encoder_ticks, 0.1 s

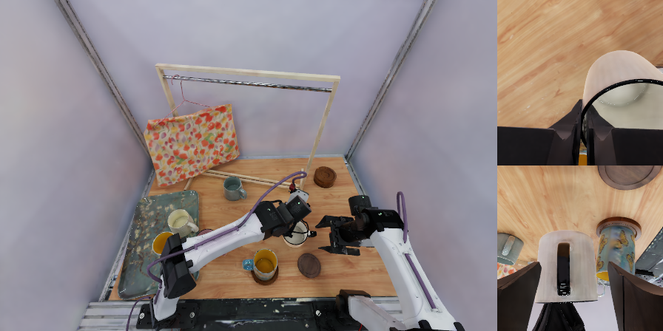R joints -4 65 60 -74 -14 90, 204 -243 180, 19 24 -95, -98 7 -18, 69. L joints -64 117 112 -53 -19 -23, 249 -118 185, 51 -32 -80, -57 -82 -3, 6. Camera -55 1 873, 66 1 -75, -1 -100 -3
2002,2787,2728,1205,1884,3073,69,1317,3384,3328,1449,1837,1784,6

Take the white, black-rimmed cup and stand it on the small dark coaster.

2050,2787,2670,1295,1888,3146,70,1317,3384,3328,1448,1837,1784,0
